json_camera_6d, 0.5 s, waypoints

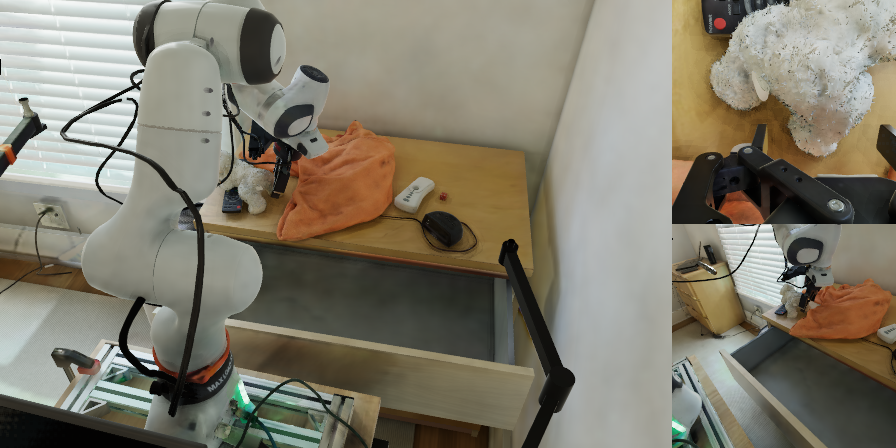R -154 -99 1456, -32 66 68, -1 -72 69, 88. Camera 905, 0 -76 -65
{"arm": {"position": [-0.154, -0.099, 1.456], "rotation": [-0.948, -0.214, -0.235, -0.008, -0.724, 0.690], "gripper": 0.088}}

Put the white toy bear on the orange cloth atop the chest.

{"arm": {"position": [-0.137, -0.134, 1.418], "rotation": [-0.948, -0.214, -0.235, -0.008, -0.724, 0.690], "gripper": 0.088}}
